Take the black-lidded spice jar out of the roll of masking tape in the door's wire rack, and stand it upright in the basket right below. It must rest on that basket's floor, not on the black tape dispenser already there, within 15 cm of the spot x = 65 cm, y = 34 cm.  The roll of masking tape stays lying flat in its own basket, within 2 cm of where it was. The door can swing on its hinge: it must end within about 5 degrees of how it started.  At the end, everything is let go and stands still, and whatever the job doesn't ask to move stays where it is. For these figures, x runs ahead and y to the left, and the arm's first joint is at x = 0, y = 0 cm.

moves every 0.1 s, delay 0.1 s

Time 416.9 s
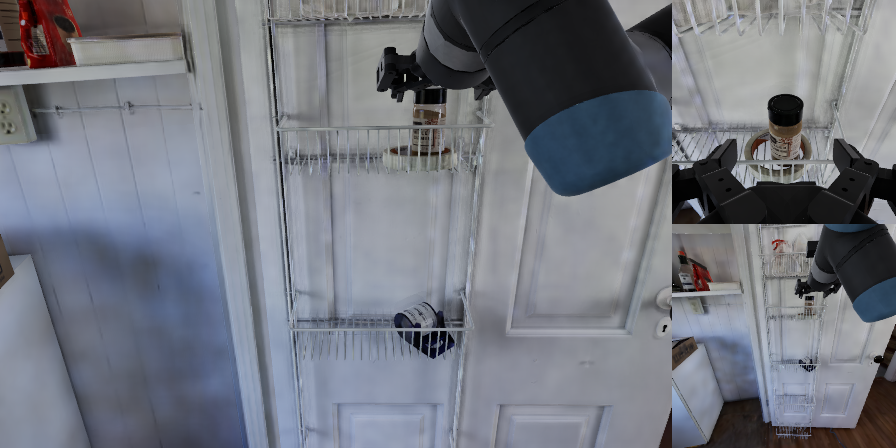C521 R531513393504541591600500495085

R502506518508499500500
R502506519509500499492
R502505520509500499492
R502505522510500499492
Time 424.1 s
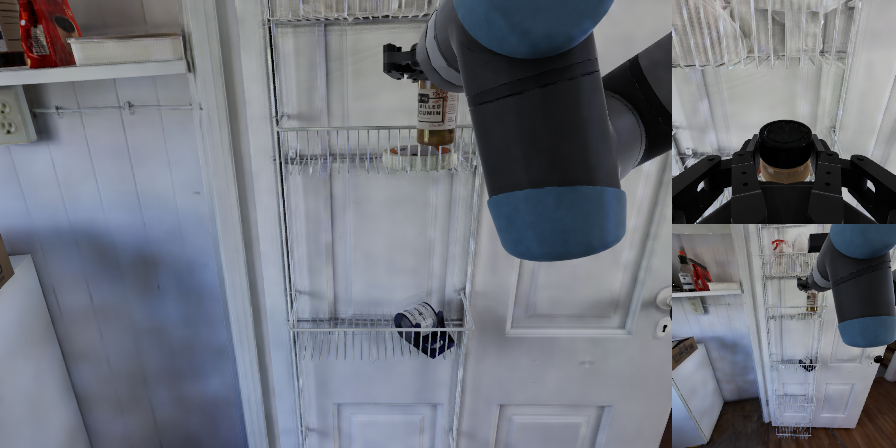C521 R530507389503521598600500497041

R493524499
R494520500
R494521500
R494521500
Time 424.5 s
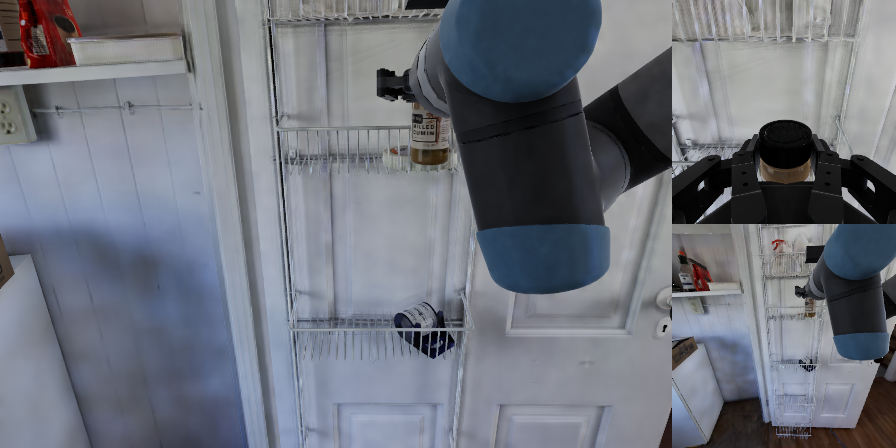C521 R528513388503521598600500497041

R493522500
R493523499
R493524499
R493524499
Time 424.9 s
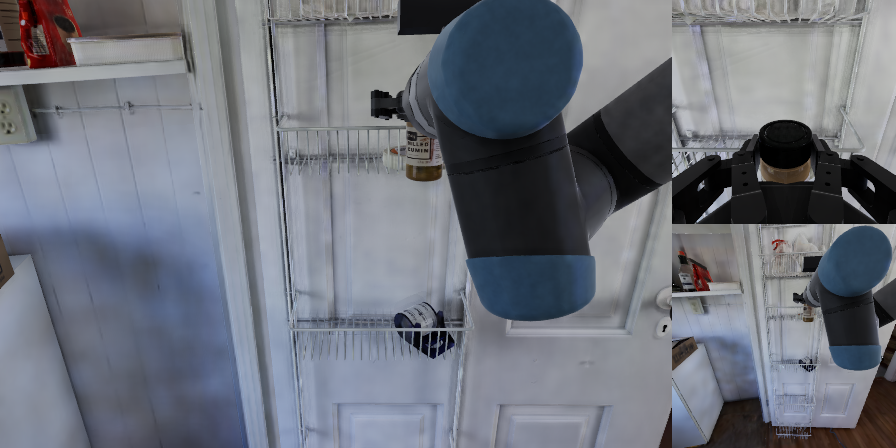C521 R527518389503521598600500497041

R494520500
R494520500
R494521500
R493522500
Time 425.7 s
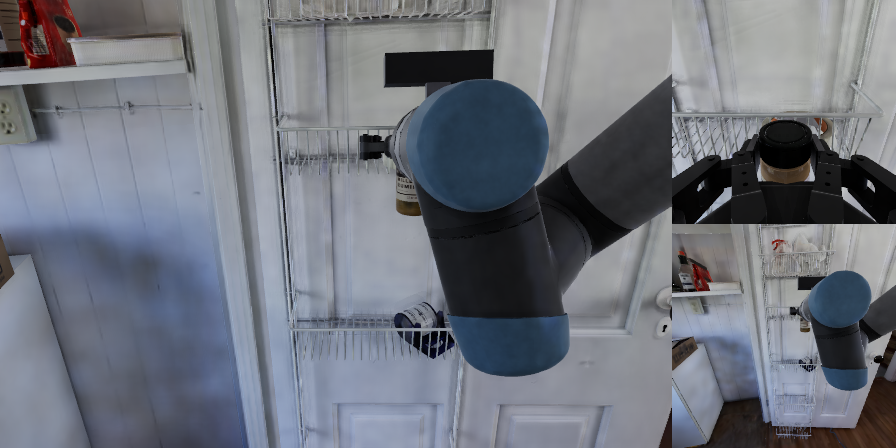C521 R524529389503521598600500497041

R493519500
R493519500
R493521500
R492522500
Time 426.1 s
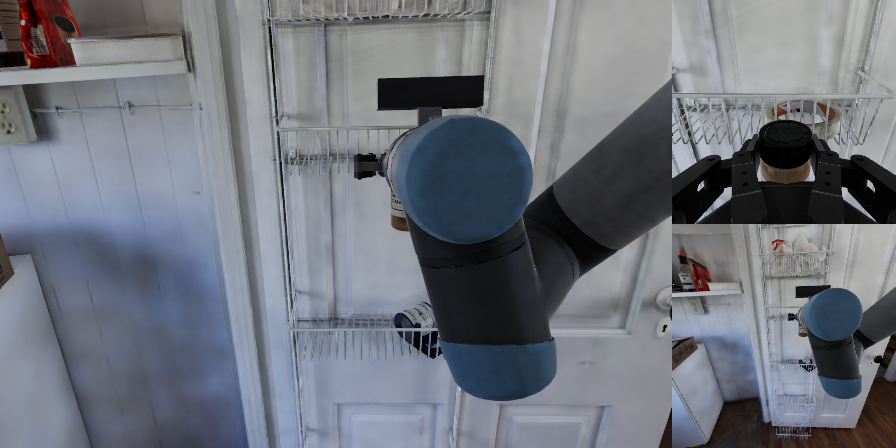C521 R522534389503521598600500497041

R492523500
R492523500
R493519500
R494519501
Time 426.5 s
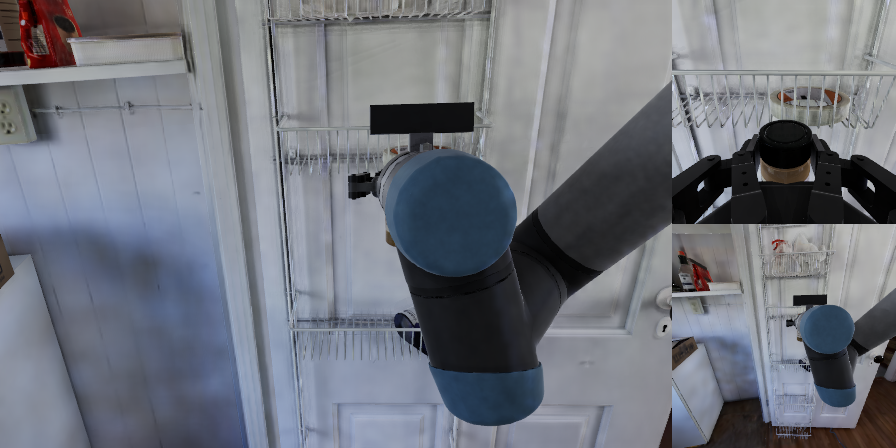C521 R521539389503521598600500497041

R494519503
R493520505
R493520507
R494516506
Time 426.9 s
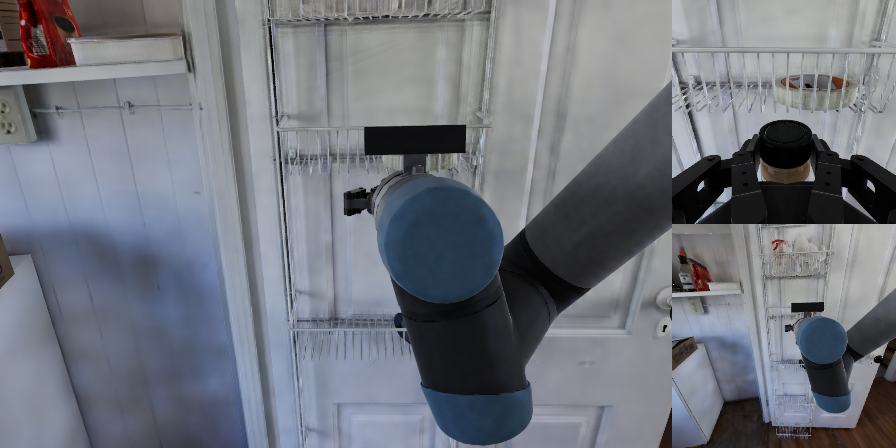C521 R519544389503521598600500497041

R494515508
R494516509
R494517511
R493519512
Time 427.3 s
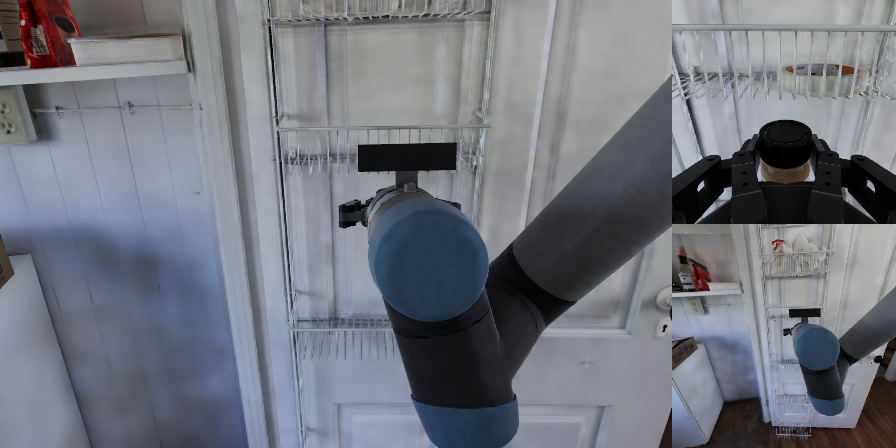C521 R518548391503521598600500497041

R493519513
R493520513
R493520514
R493520514
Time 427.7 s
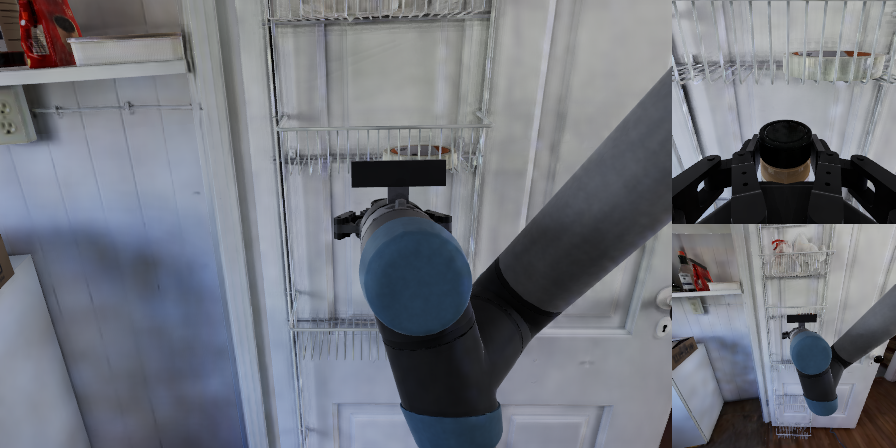C521 R516553393503521598600500497041

R493520514
R493520513
R493520513
R493520513
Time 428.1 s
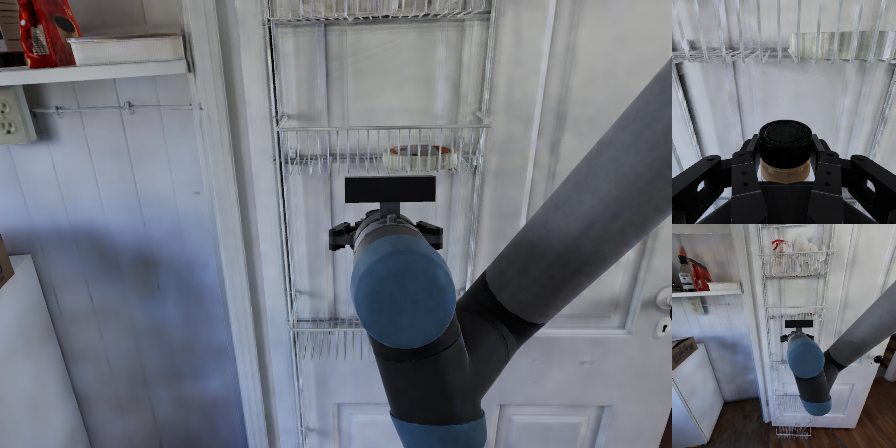C521 R515557396503521598600500497041

R493520514
R494520514
R494520514
R494520514
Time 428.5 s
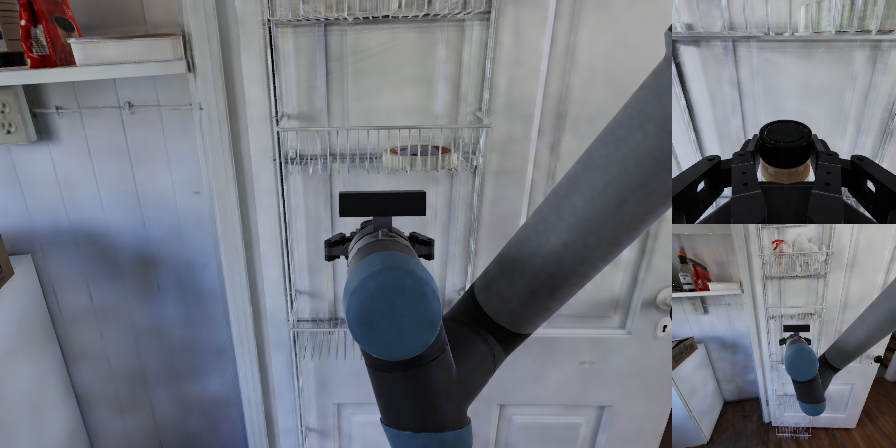C521 R513562399503521598600500497041

R493520513
R493520513
R493520513
R493520514
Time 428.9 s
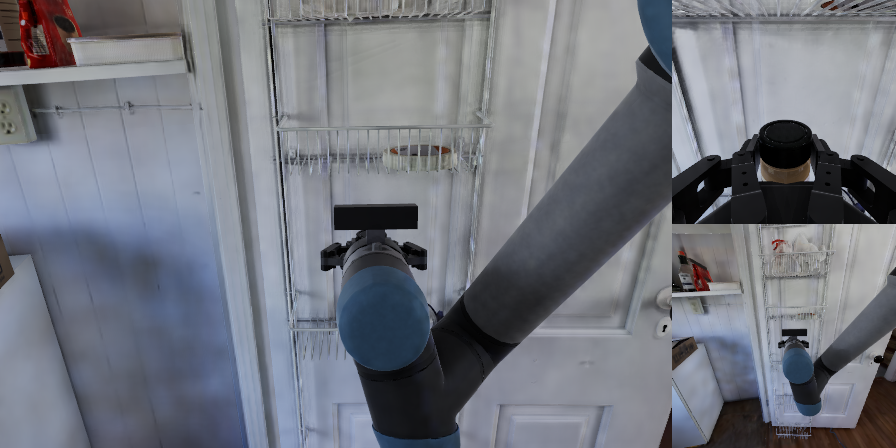C521 R512567402503521598600500497041

R493520514
R493520514
R494519513
R495519512
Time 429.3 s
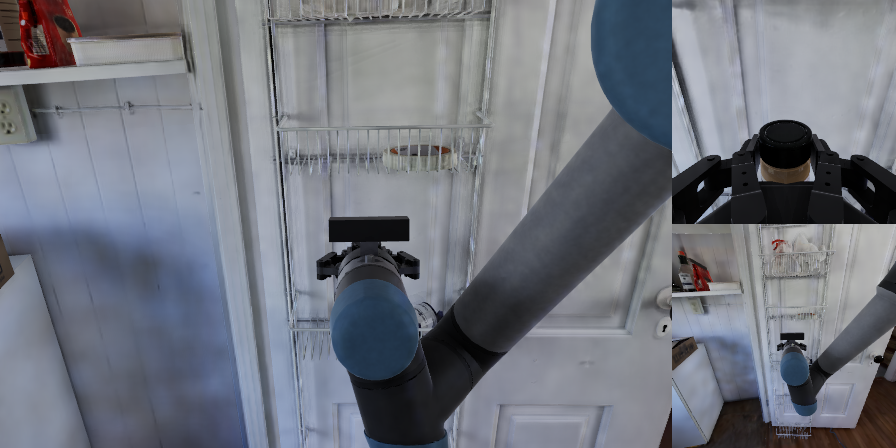C521 R510572405503521598600500497041

R496520511
R497521511
R498522510
R499517508
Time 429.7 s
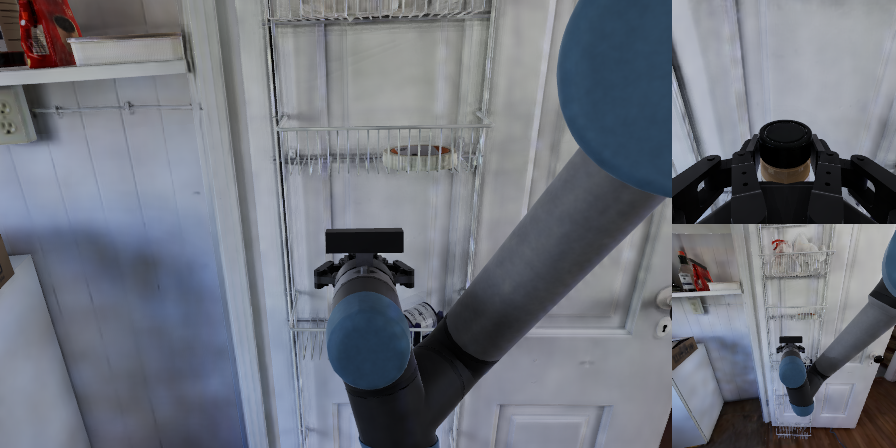C521 R509577408503521598600500497041

R499516507
R500516505
R500514504
R500515503
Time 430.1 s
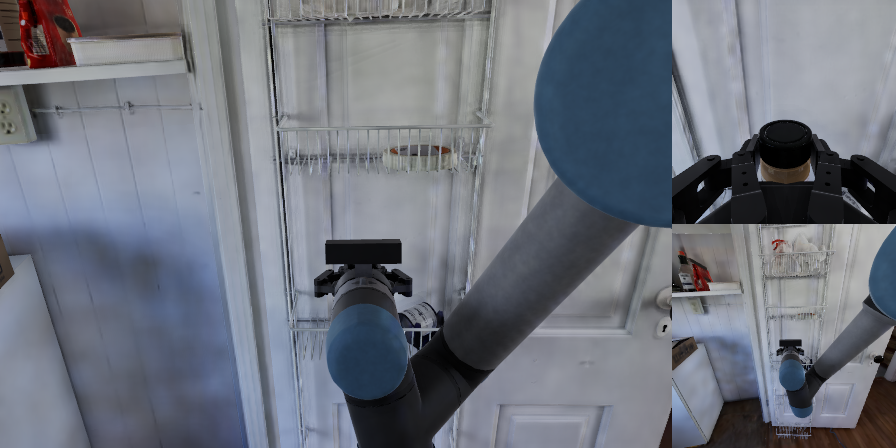C521 R509581410503521598600500497041

R500515502
R500514502
R500514502
R500513501
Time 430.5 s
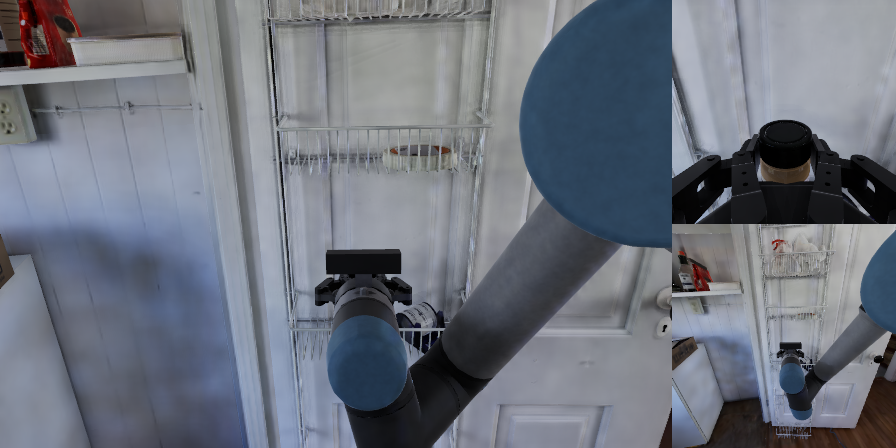C521 R509584410503521598600500497041

R500512501
R500511501
R500510501
R500509501
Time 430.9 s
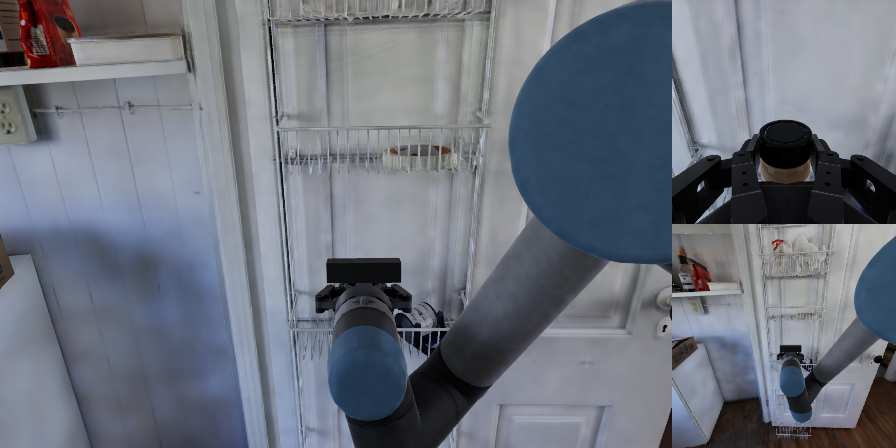C521 R509588410503521598600500497041

R500508501
R500507501
R500507501
R500506501
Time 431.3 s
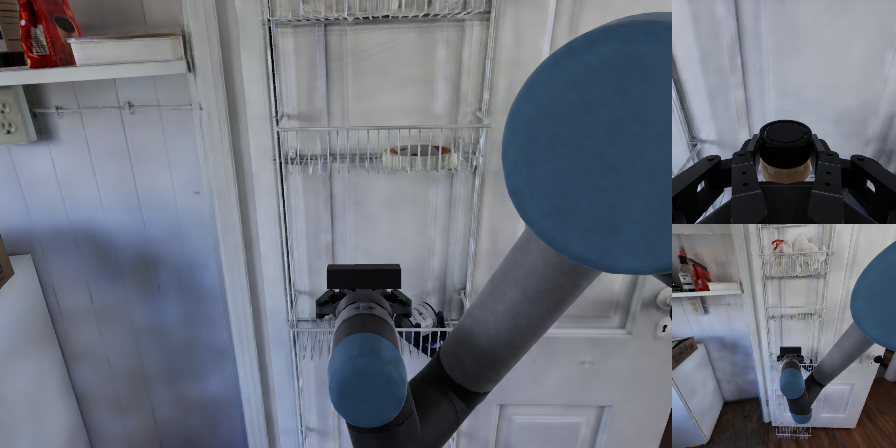C521 R509589410503521598600500497041

R500506501
R500505501
R500505501
R500504501
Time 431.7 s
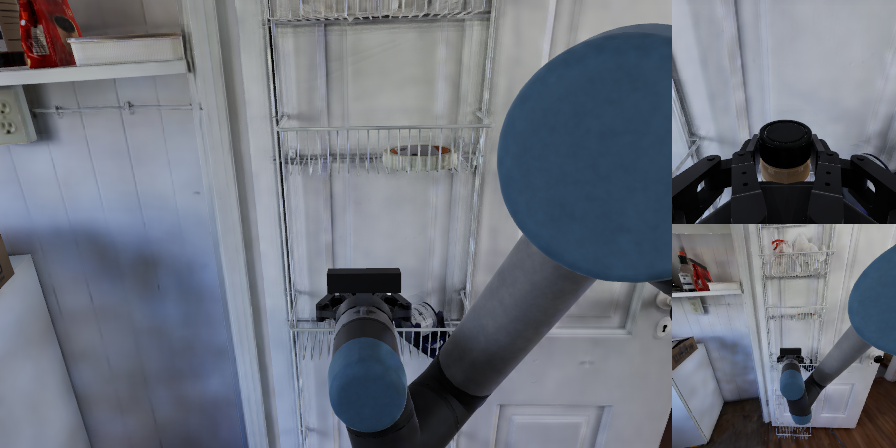C521 R509591410503521598600500497041

R500504501
R500504501
R500504501
R500505501
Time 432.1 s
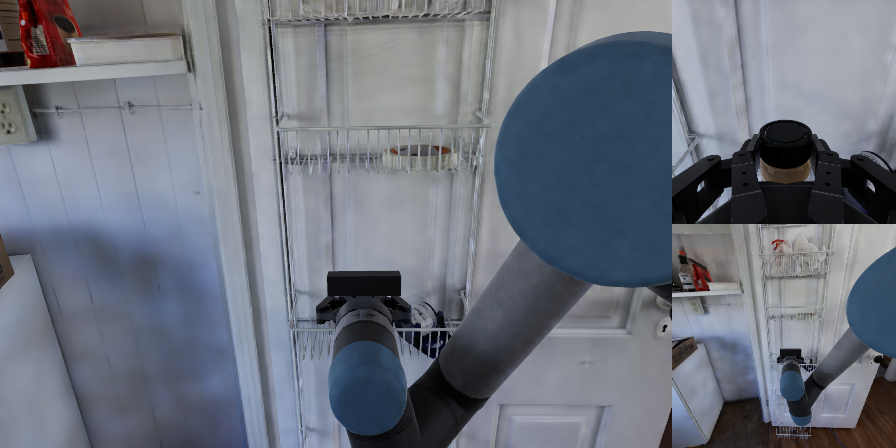C521 R509592410503521598600500497041

R500505501
R500504501
R500503501500500500533
R500503501500500500533
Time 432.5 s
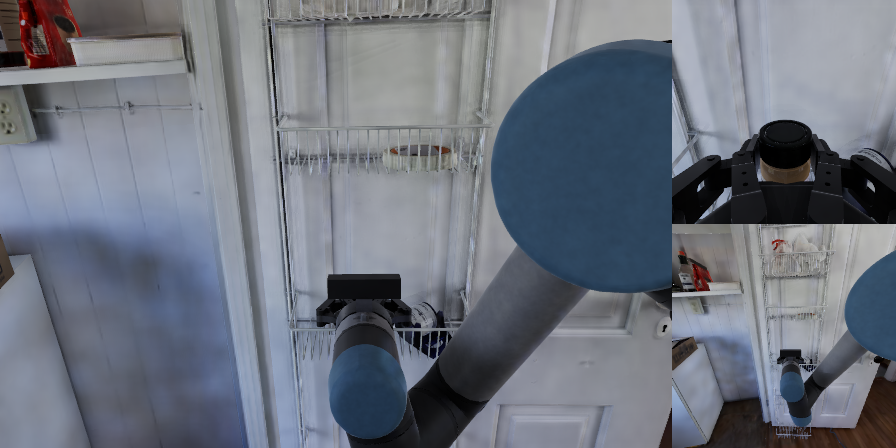C521 R509593410503521598600500497041

R500502501500500500533
R500501501500500500533
R500501501500500500528
R500500501500500499513
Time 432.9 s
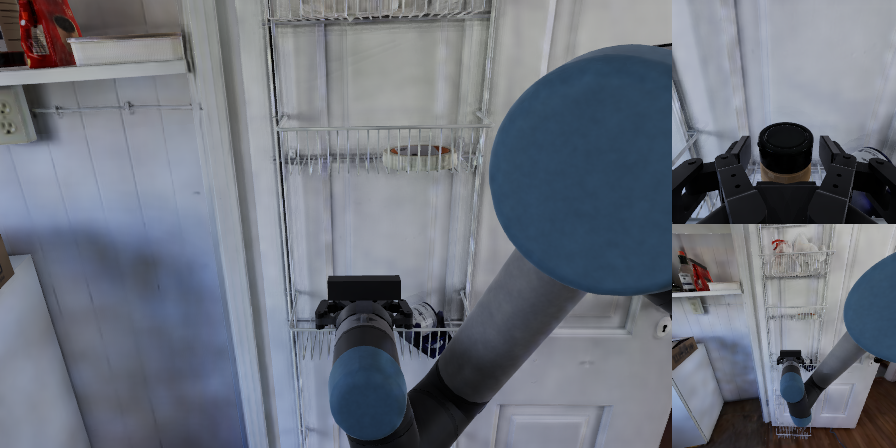C521 R509593410503521598600500497068

hold
hold
hold
R497489475
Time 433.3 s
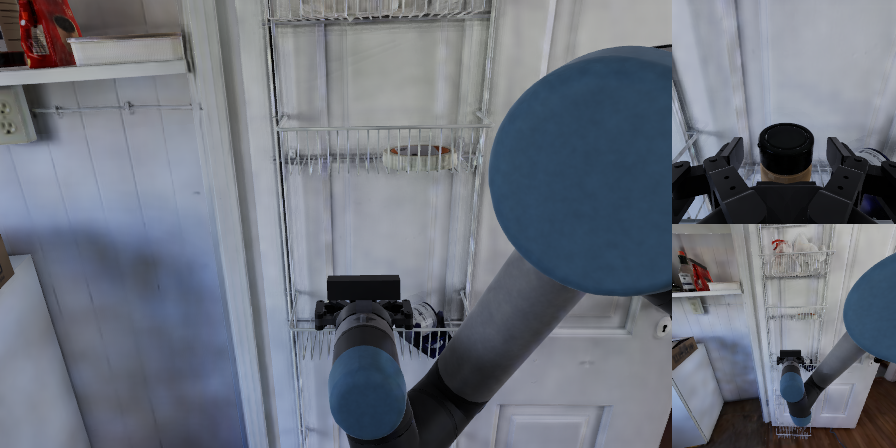C521 R509593410503521598600500497074

R495467429
R497455406
R498459417
R500468440
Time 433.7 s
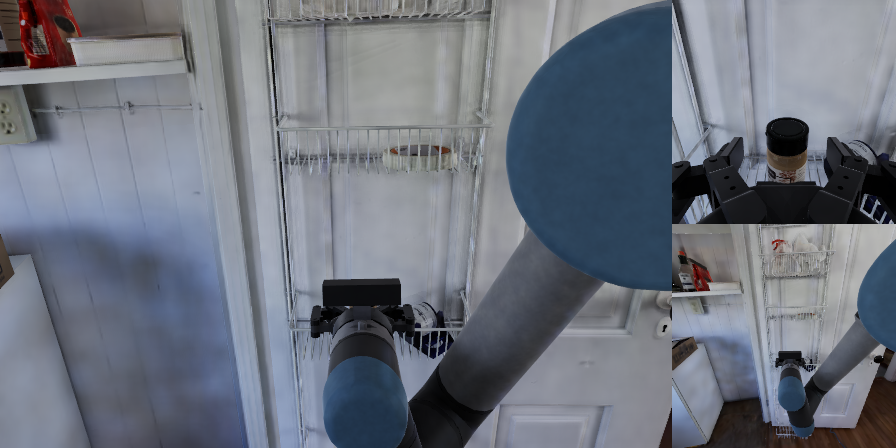C521 R508589398504521598600499497074

R500480465
R500488482
R499492491
R499494495
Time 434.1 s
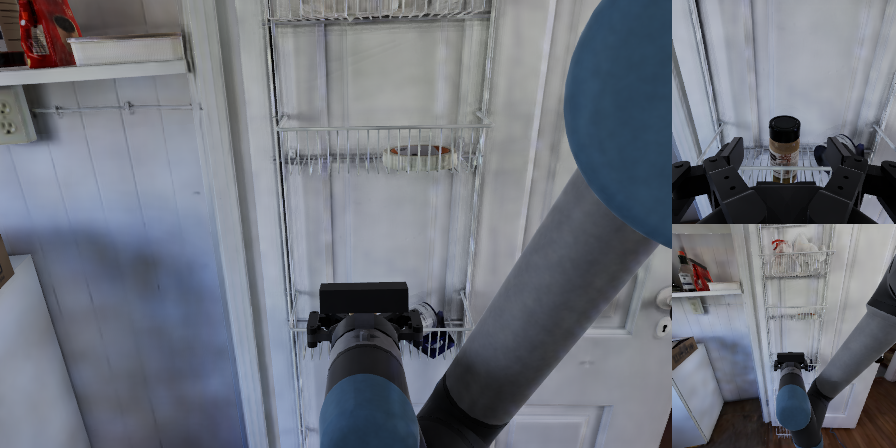C521 R508584387504521598600499497074

R499495498
R500497499
hold
hold
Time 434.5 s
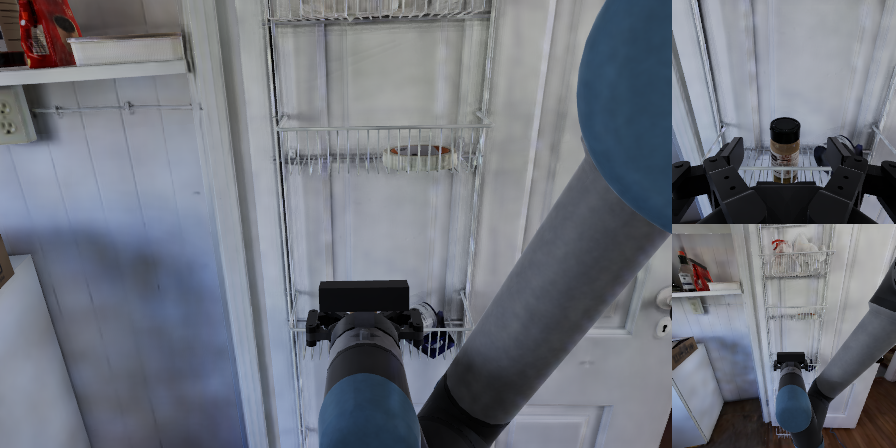C521 R508582386503521598600499497074

hold
hold
hold
hold
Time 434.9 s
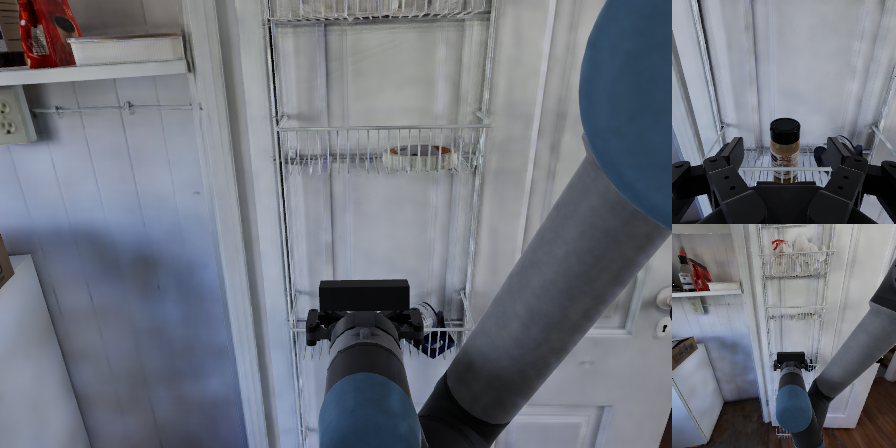C521 R508582386503521598600499497074

hold
hold
hold
hold
